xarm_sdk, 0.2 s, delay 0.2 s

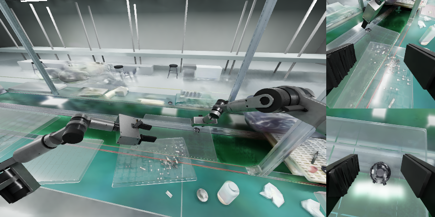R 912 -264 67, 61 -1 -79, 0 -100 0, 65. L 679 59 224, 29 -80 -53, -94 -35 0, 72. Base. Camera 291 -1 639, 83 0 -56, 0 -100 0
right.set_servo_cartesian([911.9, -263.9, 67.5, 179.8, -37.5, -0.2])
right.set_gripper_position(765)
left.set_servo_cartesian([678.5, 59.4, 224.5, 179.8, -58.0, -69.6])
left.set_gripper_position(850)
base.move(0.0, 0.0, 0.0)

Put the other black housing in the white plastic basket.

right.set_servo_cartesian([911.8, -263.0, 51.4, 179.7, -37.6, 0.0])
right.set_gripper_position(759)
left.set_servo_cartesian([678.6, 59.4, 224.4, 179.8, -58.1, -69.5])
base.move(-0.1, 0.0, 0.0)
